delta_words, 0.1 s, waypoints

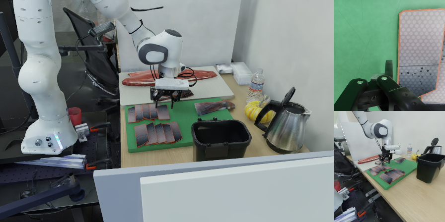R -11 682 1009, -11 99 -1, -99 -11 -11, 67. Camera 741, 0 57 82, 100 0 0

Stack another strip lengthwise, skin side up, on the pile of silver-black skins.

R left 2 down 20 tipaway 0 close 1
